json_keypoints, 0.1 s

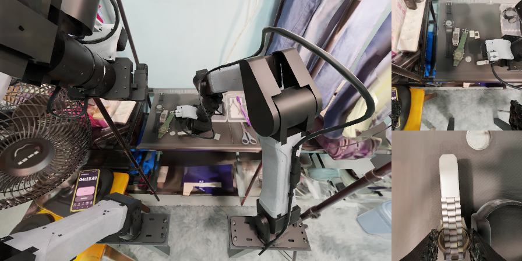R 336 23 36, -1 35 -94, 100 9 2, 28. L 203 163 337, 63 0 -78, -1 -100 0, 94. Camera -94 -5 573, 63 3 -78, 3 -100 -2
{"right": {"points": [337.4, -18.5, 148.4, 311.8, 20.8, 35.4, 359.5, 25.1, 36.3]}, "left": {"points": [128.4, 163.5, 430.7, 202.9, 105.9, 336.9, 204.1, 219.9, 337.2]}}

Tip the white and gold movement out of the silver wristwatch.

{"right": {"points": [342.0, -20.6, 140.3, 316.4, 17.8, 27.6, 357.3, 21.8, 27.2]}, "left": {"points": [128.5, 163.3, 430.5, 203.2, 105.7, 336.9, 204.2, 219.7, 337.0]}}
